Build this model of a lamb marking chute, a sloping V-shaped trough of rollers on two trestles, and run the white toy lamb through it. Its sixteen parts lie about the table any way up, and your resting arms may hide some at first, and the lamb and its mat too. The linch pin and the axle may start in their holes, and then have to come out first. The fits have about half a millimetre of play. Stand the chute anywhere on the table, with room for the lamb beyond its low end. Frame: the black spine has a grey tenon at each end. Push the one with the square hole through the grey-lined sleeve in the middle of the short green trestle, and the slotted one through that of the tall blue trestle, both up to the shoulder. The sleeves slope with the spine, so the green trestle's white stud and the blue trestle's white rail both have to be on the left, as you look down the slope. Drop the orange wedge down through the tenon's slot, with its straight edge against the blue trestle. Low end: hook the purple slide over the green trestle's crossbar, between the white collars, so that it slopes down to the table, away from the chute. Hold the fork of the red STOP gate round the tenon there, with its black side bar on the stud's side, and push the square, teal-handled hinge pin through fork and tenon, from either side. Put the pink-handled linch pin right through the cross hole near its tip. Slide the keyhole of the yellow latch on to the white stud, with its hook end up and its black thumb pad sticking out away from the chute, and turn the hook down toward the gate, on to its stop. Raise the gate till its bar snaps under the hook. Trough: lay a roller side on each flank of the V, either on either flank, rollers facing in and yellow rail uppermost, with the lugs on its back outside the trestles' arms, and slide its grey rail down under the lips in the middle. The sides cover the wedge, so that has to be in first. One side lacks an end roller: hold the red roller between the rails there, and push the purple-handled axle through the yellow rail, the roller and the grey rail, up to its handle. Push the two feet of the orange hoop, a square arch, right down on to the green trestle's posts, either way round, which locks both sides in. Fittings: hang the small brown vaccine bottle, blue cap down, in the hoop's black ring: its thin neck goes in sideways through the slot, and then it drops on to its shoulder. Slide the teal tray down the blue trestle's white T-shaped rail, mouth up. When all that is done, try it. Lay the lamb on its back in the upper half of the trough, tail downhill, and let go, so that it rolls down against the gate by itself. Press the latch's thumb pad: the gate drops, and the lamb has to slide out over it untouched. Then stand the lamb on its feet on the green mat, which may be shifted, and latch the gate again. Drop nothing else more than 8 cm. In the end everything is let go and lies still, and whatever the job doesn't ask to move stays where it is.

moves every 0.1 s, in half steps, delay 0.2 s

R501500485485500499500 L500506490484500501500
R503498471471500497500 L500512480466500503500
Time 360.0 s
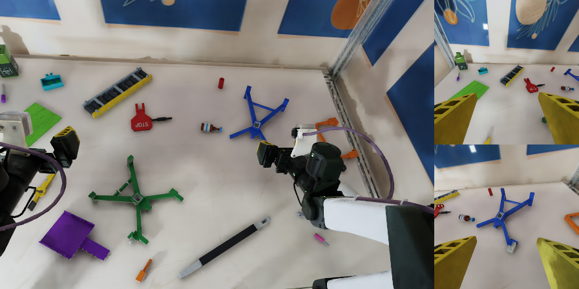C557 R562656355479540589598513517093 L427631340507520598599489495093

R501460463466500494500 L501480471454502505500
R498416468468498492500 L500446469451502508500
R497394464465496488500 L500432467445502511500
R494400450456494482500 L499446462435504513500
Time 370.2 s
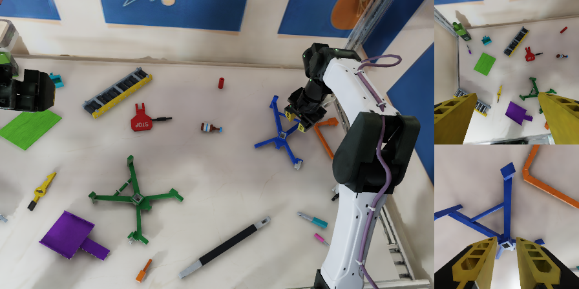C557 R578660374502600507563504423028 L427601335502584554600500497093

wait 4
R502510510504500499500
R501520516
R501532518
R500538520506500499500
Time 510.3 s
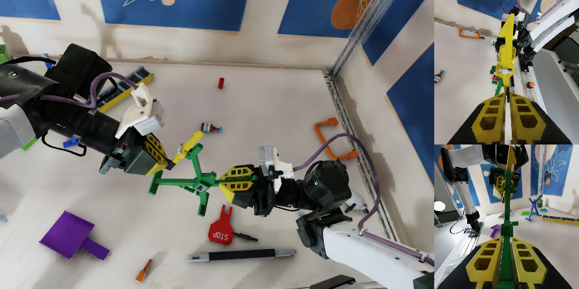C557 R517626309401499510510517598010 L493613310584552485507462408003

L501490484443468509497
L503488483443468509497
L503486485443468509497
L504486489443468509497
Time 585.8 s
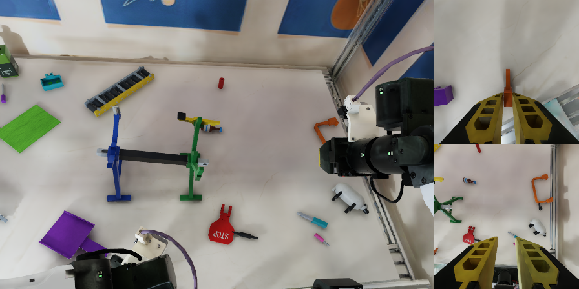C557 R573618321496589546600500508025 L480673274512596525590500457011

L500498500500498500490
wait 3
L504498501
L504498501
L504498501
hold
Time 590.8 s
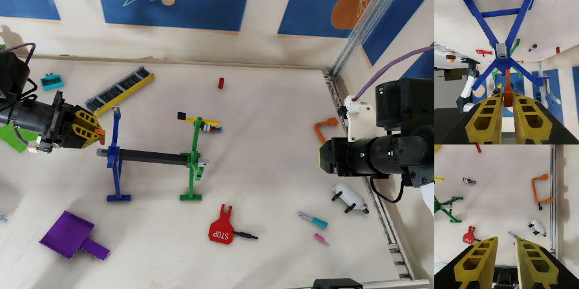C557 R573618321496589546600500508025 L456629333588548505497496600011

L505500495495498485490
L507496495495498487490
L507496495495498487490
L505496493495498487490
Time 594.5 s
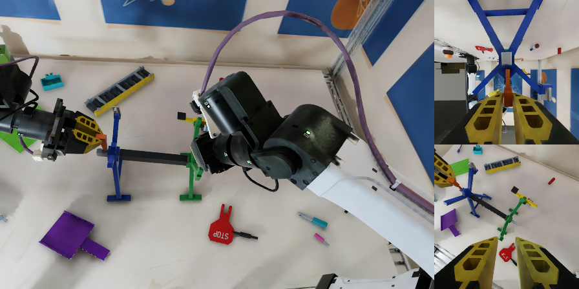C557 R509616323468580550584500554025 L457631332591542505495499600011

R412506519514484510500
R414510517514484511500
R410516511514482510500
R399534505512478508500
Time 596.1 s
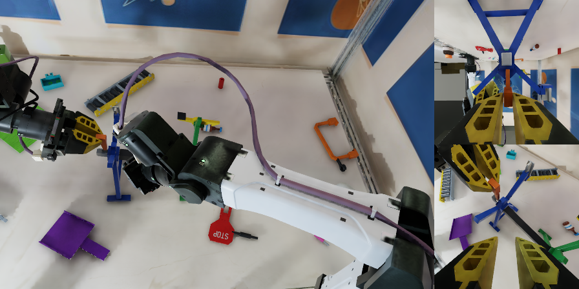C557 R477633320453575546570500571025 L457631332591542505495499600011

R460522495505488503500
R460524493504488501500
R466520494504490501500
R471516497502492502500
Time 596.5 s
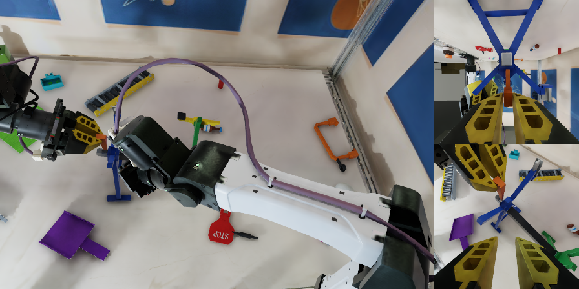C557 R475634320452575545568500573025 L457631332591542505495499600011

R476512501502492502500
R476512501502492502500
R476512501502492502500
R476512503504494501500
R480510502502494502500
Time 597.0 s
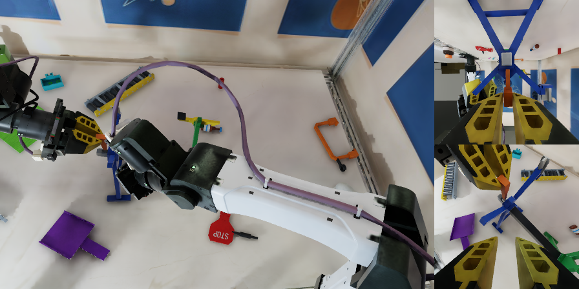C557 R474635319451575544568500574025 L457631332591542505495499600011

R486502501503496504500
R490496500
R496496499
hold
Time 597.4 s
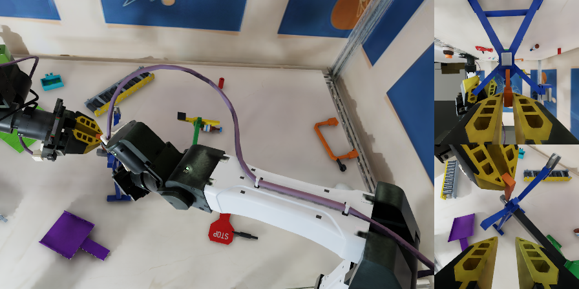C557 R471637320449574544566500575025 L457631332591542505495499600011

hold
R504502499
hold
hold
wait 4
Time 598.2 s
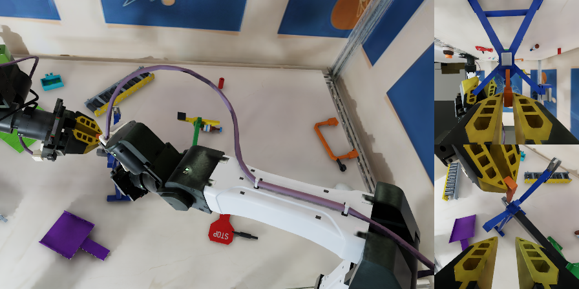C557 R471637319449574544566500576025 L457631332590542505495499600011

L498504500500500502490
L498506500498500502490
L498506500
L498508500
L498506500
L498506500
L498504500
L498504500
L498504500
L498504500
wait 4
L500504502
L498504502500500502490
L498506502
L498508502
L500508502
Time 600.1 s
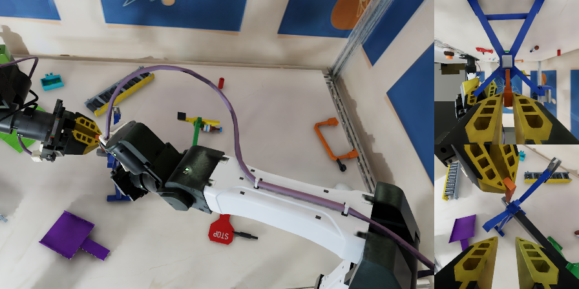C557 R471637319449574544566500576025 L457632332590544505495500600011

L498508502
L499508504
L499508504
L501510504
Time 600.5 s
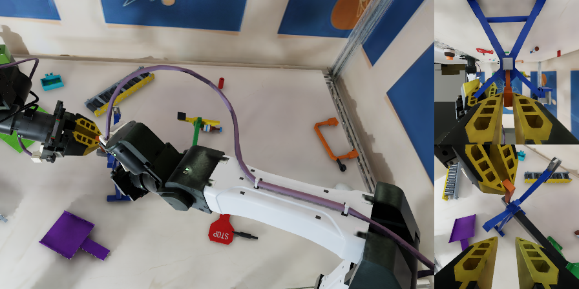C557 R471637319449574544566500576025 L457632332590544505495500600011

L500510502
L498510502
L498510502
L498508502
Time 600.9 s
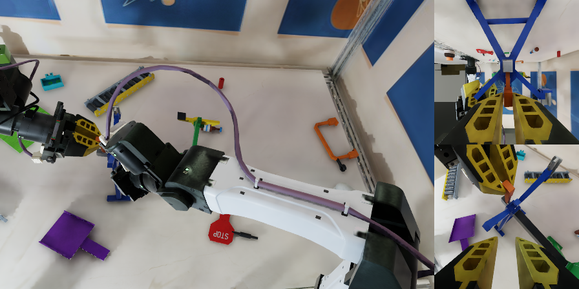C557 R471637319449574544566500576025 L456633332590544505495500600011

L500508502
L500506502
L501506504
L501504504
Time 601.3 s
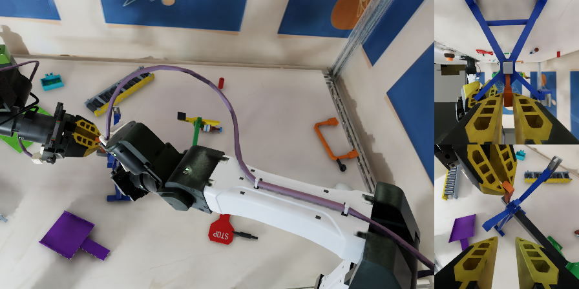C557 R471637319449574544566500576025 L456634332590544505494500600011

L501504504
L500504502
L500504502
L500504502
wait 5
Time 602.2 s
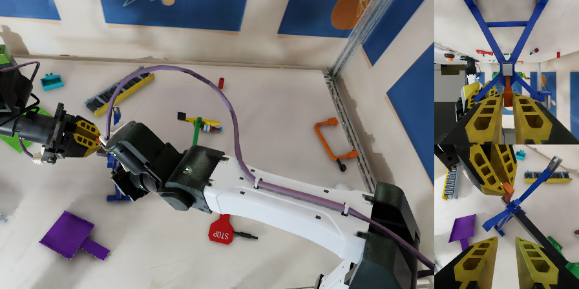C557 R471637319449574544566500576025 L456634332590544505494500600011

L502502502500502502490
L504506501
L502512502
L499514504
L497518505
L498522502
L500518500
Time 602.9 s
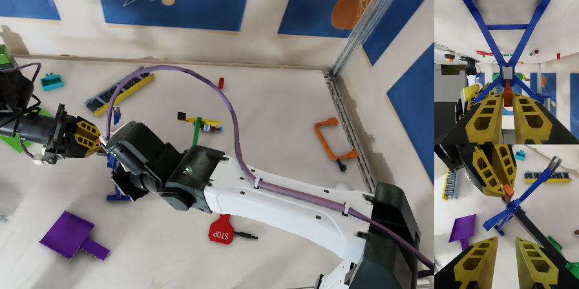C557 R471637319449574544566500576025 L456636333590544504495501600011

L498516498
L498518498
L498516498
L500514498
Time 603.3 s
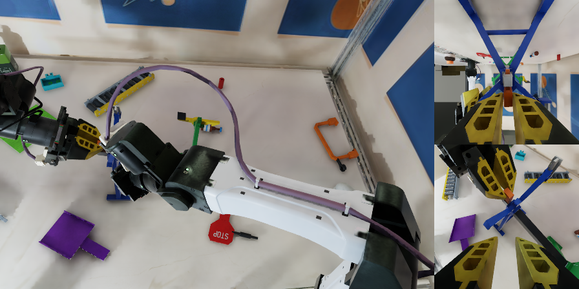C557 R471637319449574544566500576025 L456638333590544504495500600011

L499508496
L499506496
L499504496
L497504496
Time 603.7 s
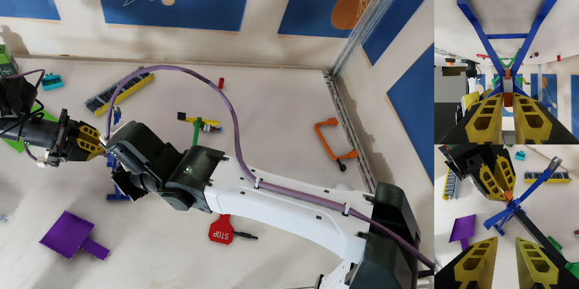C557 R471637319449574544566500576025 L456640333590544504495500600011

L499504496
L499504496
L499502496
L499502496
L499502496
L499502496
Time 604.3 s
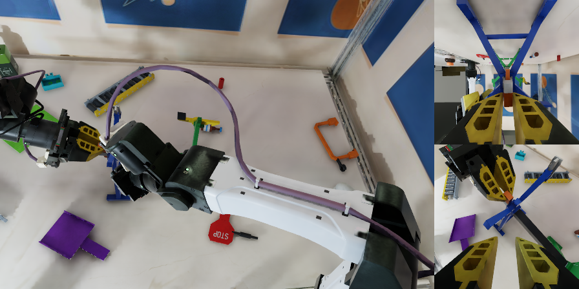C557 R471637319449574544566500576025 L456640333590544505495499600011

L499502496
L499504496
L500502498
hold
L500502498496500503517
L500502498496500503517
L500502498498500500514
L502492502
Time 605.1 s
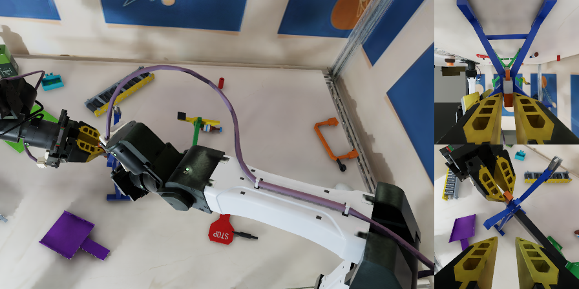C557 R471637319449574544566500576025 L456641332589546504495500600027

L505488503
L503488504
L503488504
L503488504
L503488504
L503490504
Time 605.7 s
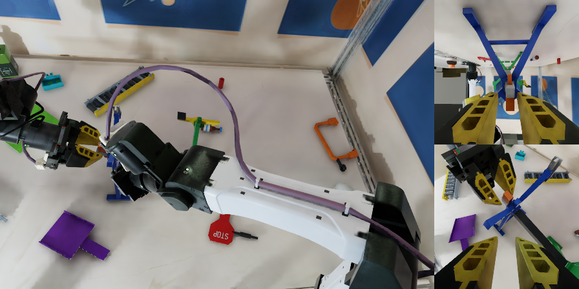C557 R471637319449574544566500576025 L455641332589546504495500600027

L502492502
L501494504
L500496502
hold
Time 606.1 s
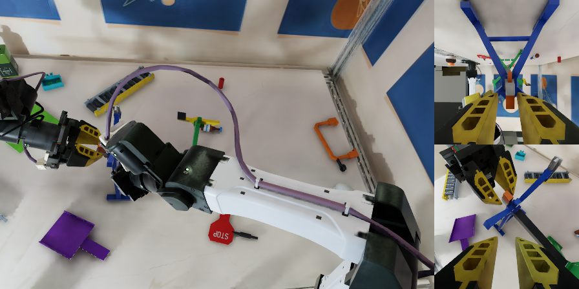C557 R471637319449574544566500576025 L456640332590544504495500600027

hold
hold
R529494505497506493500 L488496490496502503520
R559488509493512487500 L475488478493506503520
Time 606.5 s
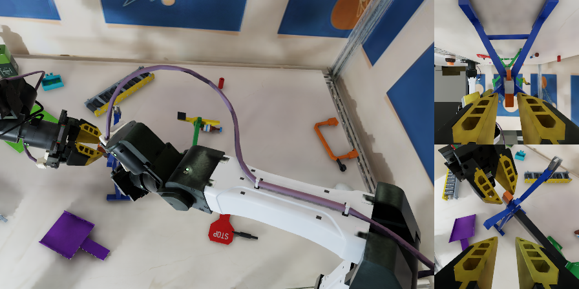C557 R471637319449574544566500576025 L456640332590544504495500600027

R576482512491516485500 L466484472491508504510
R585466516491520487500 L460482471492508510500
R587458516492522489500 L460480471493512516500
R586452514492524491500 L458476473496514521500
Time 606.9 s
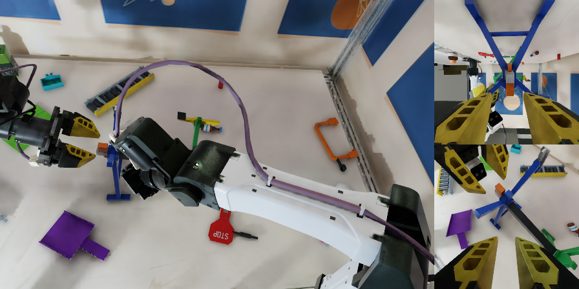C557 R480635320456578544569499573025 L452636331590544503496501600047

R563460510495520495500 L469486475496512519500
R565460508497520494500 L480498469494512523500
R571462507497520493500 L489506465495512529500
R583454510497524493500 L492502469501514536500
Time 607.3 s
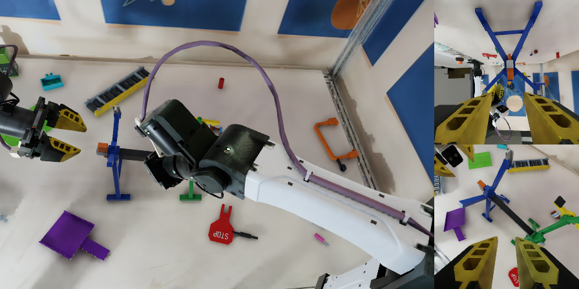C557 R490628321461581544574499567025 L447631330587549500500499600047

R565460512499520496500 L493498475504510530500
R569460507499520496500 L497490466504512534500
R574466504497520494500 L498490458505510536500
R587464506497524493500 L496492450504512542500
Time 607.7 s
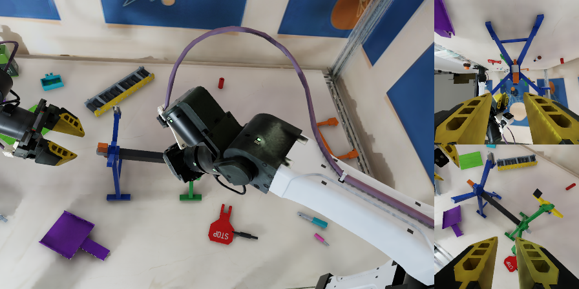C557 R500622322465582546579499562025 L447632328581559497505498600047

R595460506497524494500 L497494443504512544500
R596462504497524494500 L495502440502512544500
R596470502495522495500 L493508440500510545500
R594478502495520493500 L493510440500510543500
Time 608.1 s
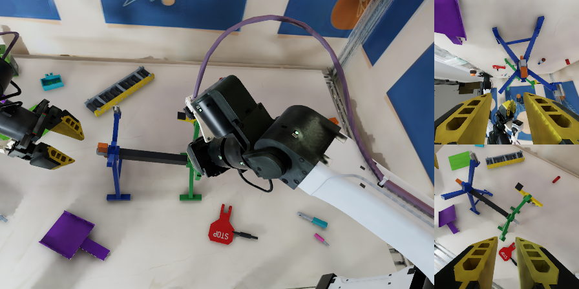C557 R513617322471583548584498554025 L448629322570571495513494599047

R594484502493520493500 L493510440500510543500
R588488501493516493500 L493508442502508540500
R587492499493514495500 L490510449501506536500
R586498500493512495500 L486510458500504533500
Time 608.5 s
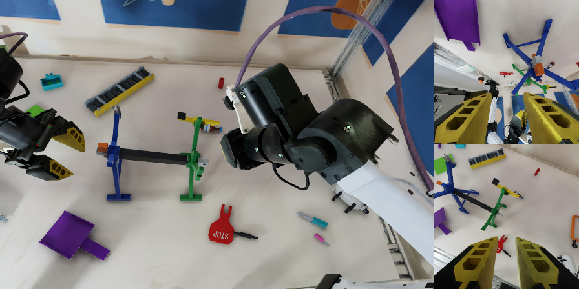C557 R528613324479584550591498542025 L450628315558581492521495598047

R584502500493512495500 L485512466499502529500
R585516498491512494500 L483514463500502533500
R584528494487512494500 L483516454501502538500
R586532494487514494500 L480514451504502544500
